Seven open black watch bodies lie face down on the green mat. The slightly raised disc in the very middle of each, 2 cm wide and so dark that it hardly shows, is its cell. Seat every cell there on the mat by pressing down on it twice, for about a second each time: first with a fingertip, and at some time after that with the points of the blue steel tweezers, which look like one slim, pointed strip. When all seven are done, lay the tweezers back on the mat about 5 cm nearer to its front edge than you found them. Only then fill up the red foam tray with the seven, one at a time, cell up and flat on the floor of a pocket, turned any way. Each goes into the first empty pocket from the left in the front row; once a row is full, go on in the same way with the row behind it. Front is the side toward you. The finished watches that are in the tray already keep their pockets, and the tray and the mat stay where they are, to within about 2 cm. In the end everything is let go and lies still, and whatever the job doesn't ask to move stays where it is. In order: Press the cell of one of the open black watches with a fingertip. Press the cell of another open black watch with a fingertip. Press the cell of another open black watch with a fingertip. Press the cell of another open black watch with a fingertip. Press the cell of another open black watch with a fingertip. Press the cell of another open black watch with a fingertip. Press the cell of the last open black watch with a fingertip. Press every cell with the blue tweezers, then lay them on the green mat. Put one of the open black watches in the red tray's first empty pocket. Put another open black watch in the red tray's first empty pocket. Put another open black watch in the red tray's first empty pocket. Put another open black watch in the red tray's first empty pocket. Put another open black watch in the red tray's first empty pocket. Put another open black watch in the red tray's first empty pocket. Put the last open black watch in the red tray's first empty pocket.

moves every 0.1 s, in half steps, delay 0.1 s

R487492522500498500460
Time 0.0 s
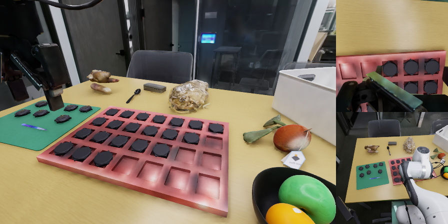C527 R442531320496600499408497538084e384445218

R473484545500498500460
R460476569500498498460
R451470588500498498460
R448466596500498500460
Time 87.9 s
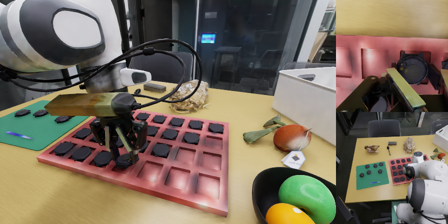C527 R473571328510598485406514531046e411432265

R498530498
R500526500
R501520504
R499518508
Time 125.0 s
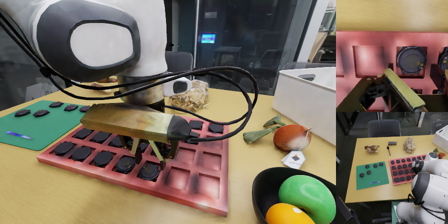C527 R488570325501600501405500533057e416432266

R405486545495510503500
R396494546495510503500
R419494529495510503500
R421494527496510501500
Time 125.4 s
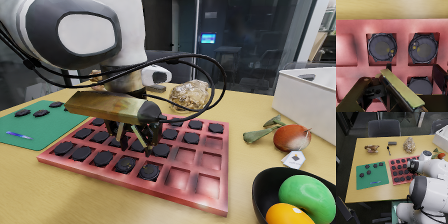C527 R477569334500600501406500535059e413432265

R421492527496510501500
R410492533498512502500
R424492523498510502500
R424492525498510502500
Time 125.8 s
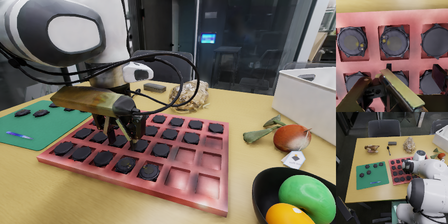C527 R468569341500600501407500538059e411432266

R423492527496510499500
R414492534496512499500
R428492524496510499500
R426492526496510501500
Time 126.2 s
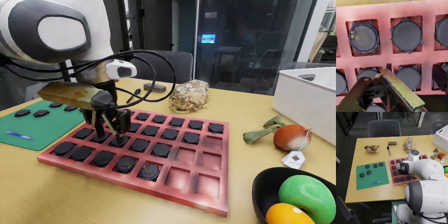C527 R458569347500600501409500540059e409432266

R425492528496510501500
R418494535496510501500
R433494527496510499500
R433494533496510499500
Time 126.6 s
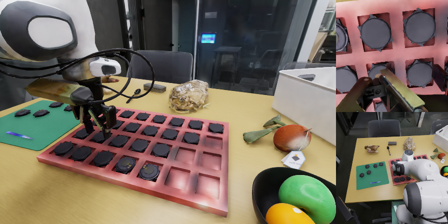C527 R447569353500600501410499543059e408432267

R432494537496510499500
R423496545496512501500
R436498537496510501500
R434502539494510501500
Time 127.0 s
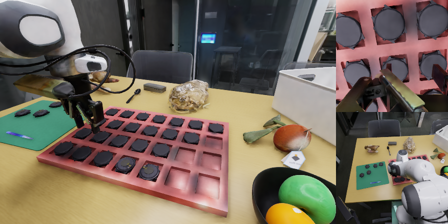C527 R438568359500600502411499546059e407432268

R431502541494510501500
R422502547494510501500
R436502535494508501500
R436502537492510501500
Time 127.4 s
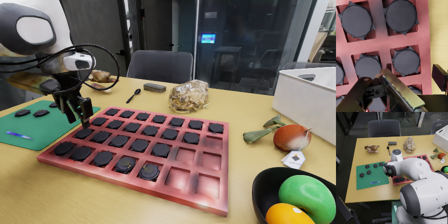C527 R428568366500600503412499548059e406432272

R434502539492510501500
R425502546492510499500
R441502534492508499500
R438502536492508499500
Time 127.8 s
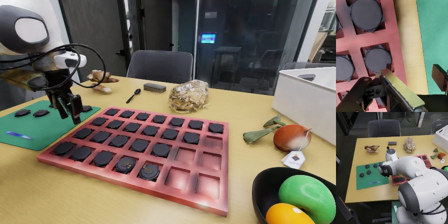C527 R418568373499600503414497551059e407433276

R440502538490508497500
R433502545490508497500
R446502535491508495500
R442504536493508495500
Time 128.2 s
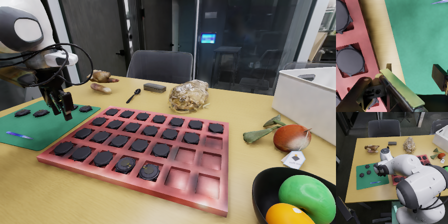C527 R408568379498600503416496554059e407434281

R440504538493508495500
R431504545493508495500
R446502535491506495500
R444502538491508495500
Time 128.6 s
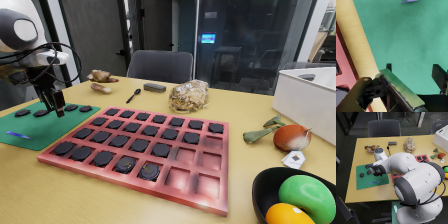C527 R398568386498600503417496556059e407436286

R441504542493508495500
R432504549493510495500
R446504537493508495500
R444510538493508495500
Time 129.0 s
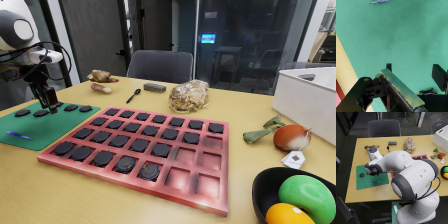C527 R389568392497600503419496558059e407438292

R443514542493508495500
R439516546493508493500
R448516537493508493500
R455514534493506493500
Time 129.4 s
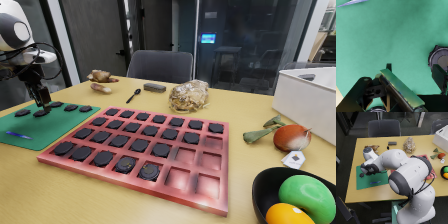C527 R379569399497600502421496561059e407442299

R465512531495504493500
R472510528495504493500
R476508523495504493500
R486506516495504493500
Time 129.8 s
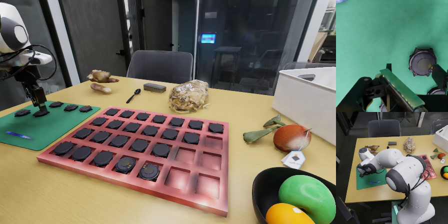C527 R372571403497600502421496561059e406445304

R492506513495502493500
R495506509495502491500
R497508508495502491500
R495508507495504491500
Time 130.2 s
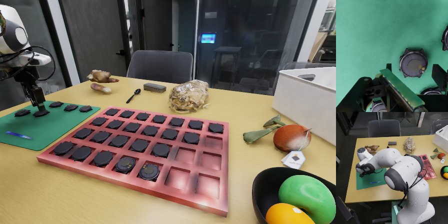C527 R369572406496600502421496561059e406447307

R497510506495504491500
R499512506495504491500
R504510503495502491500
R508506501495502491500
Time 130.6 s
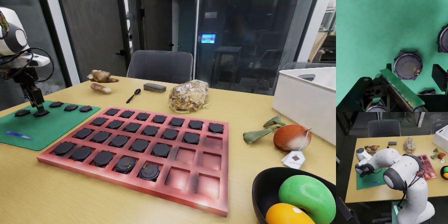C527 R367574407496600501421496561059e405448309

R510502499497502492500
R512500498497504492500
R512498498497504492500
R512498498497504492500
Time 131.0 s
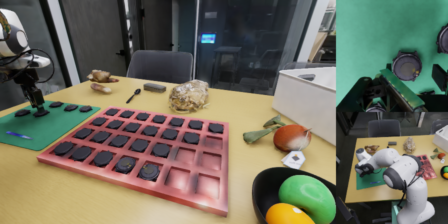C527 R367574407496600501421497561059e405449310

R508498497497502493500
R504500499
hold
hold
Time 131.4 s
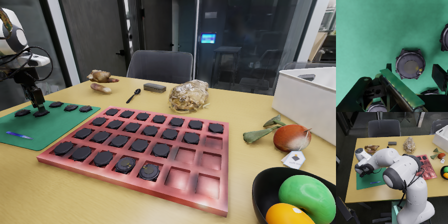C527 R368574407500600500422500562059e405449310

hold
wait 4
R498514500
R498528500
R498526502
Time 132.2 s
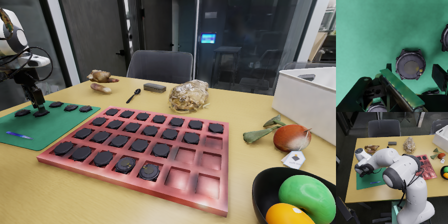C527 R368575407500600499422500562059e405450310

R497520504
R495510507
R495504507
R497502508
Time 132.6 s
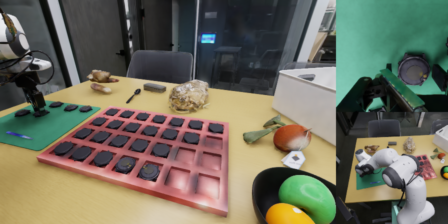C527 R368578406500600498422502562059e405451312

R497502508
R497502506504502501460
R500502502502502500460
R500502500500502500460
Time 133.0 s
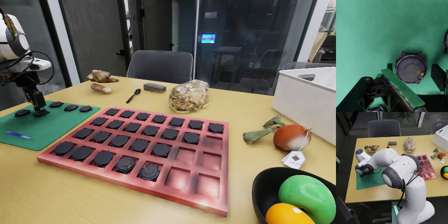C527 R368578407500600499422500563053e405451312

R500502498500500500460
R500502498500500500460
R500502498500500500460
R500502498500500500460
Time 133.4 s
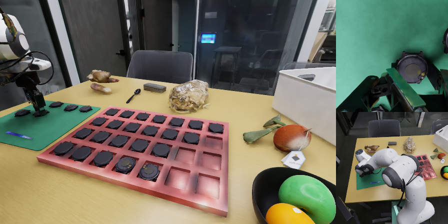C527 R368578407500600500422500563046e405451312

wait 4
R500474498
R500446498
R523436483498498500490
R543432468496494499490
R567442445494492499490
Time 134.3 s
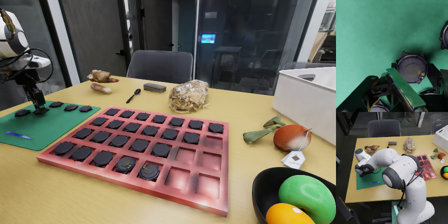C527 R369575408501600501422500563046e405450310

R583454427492492501490
R591462416490492501490
R565468431492494501490
R560472432492492501490
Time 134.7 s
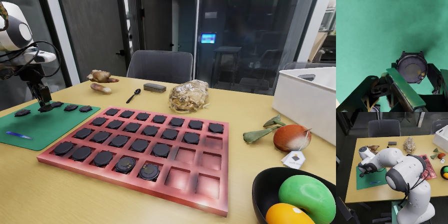C527 R380571403502600500421502561046e407445304

R561476430493492503490
R571480425493492503490
R557480440493494503490
R561480440495494503490
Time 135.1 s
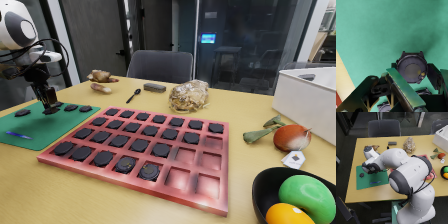C527 R389570396503600497419504559046e408441298

R561480438497492504490
R570482433497492504490
R554482445497492504490
R557480444497492504490
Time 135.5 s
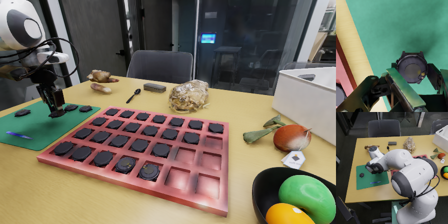C527 R399570389504600495418506556046e409439293

R559480444497492504490
R570482437497492504490
R554482449499494504490
R556482447499494504490
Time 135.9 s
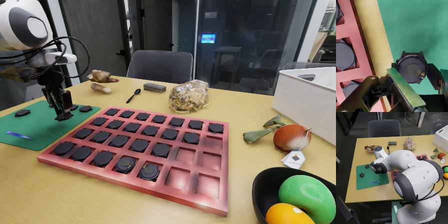C527 R409569382505600493416508554046e409437288

R559482444499492504490
R568484437499492504490
R552484451499494504490
R554484449499494504490
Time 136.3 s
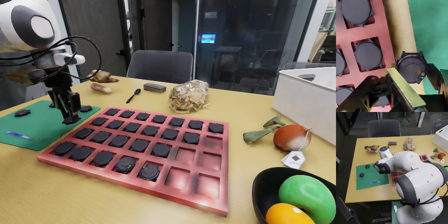C527 R418569376505600492415509552046e409435284

R556482447499492504490
R567484441499492504490
R551484453501494504490
R554484449501494504490
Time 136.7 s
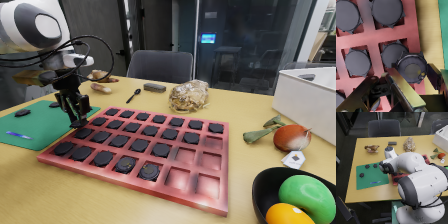C527 R428569369506599491414510550046e410434280

R556484447499492504490
R567484441499492504490
R551484453499494504490
R556484451500492502490
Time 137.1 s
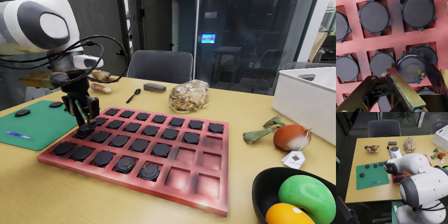C527 R437569363506599490413510548046e410433277

R558486450500492502490
R569486443500490502490
R555486453500492502490
R561486452500492500490
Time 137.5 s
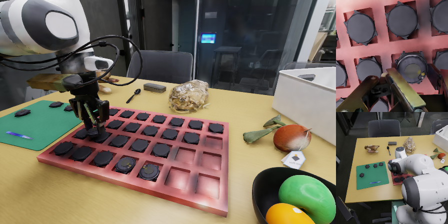C527 R446569357505599489412510546046e411433274

R564486449500490498490
R575486442498488498490
R559486452498490498490
R564484451498490498490
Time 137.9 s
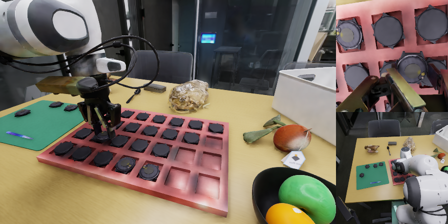C527 R455569351505599489411510544046e412433272

R566484451500490498490
R577484442498490498490
R559486454500490500490
R562486450498490500490
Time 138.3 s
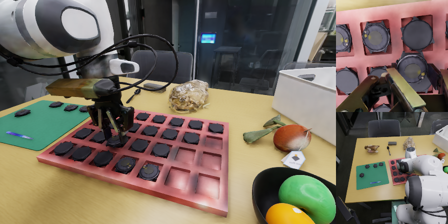C527 R465569344506599488410511542046e413432270

R564484451498490498490
R575484444498490498490
R559484456498490498490
R563484455498490498490
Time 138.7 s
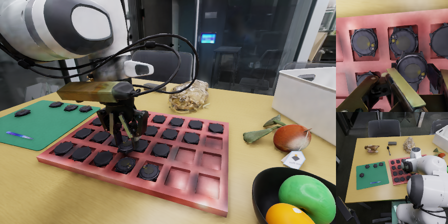C527 R474569338507599487409512539046e414432269

R567482453498490498490
R580482447498490498490
R565482459498492500490
R569482457498490500490
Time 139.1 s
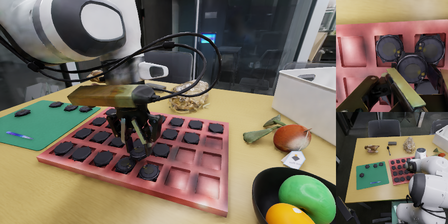C527 R482568331508599486408513537046e415432268

R573484458498490500490
R579486455498488500490
R570488464498490500490
R565494467498492500490
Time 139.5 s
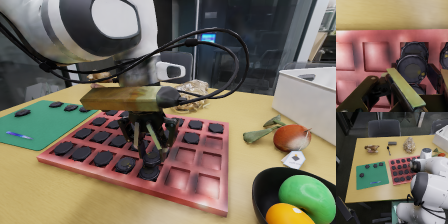C527 R491567325509599486407513534046e417433267

R556500474498494500490
R552502475
R550502479
R541500484
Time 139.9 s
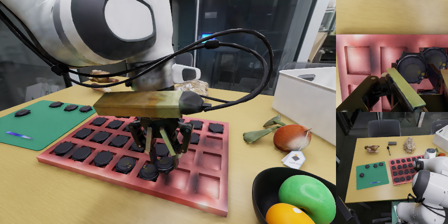C527 R497568320509599486407513534046e419433268

R536500487
R532500488
R532500488
R532500488
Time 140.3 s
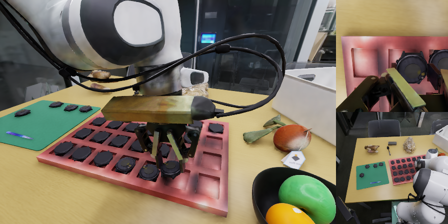C527 R501569319509599486407513534046e421433269

R530504488
R528506490
R523504491
R521500495
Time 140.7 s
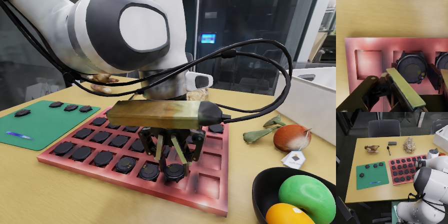C527 R502570318509599486407513534046e422434270

R519494497
R519492497
R517492496
R517492496
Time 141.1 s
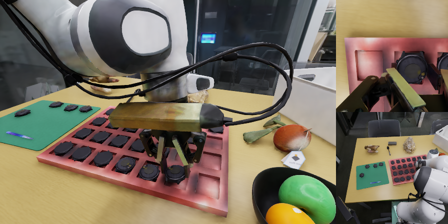C527 R503571317509599486407513533046e423434270

R515494496
R508496497
hold
R496500501
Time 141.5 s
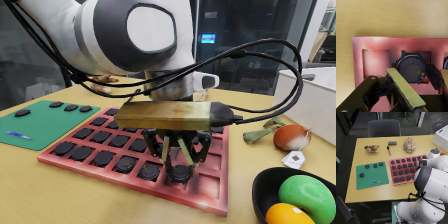C527 R505570317510599486406514532046e423434270

R494500501
R496498501
R496498497
R496498497
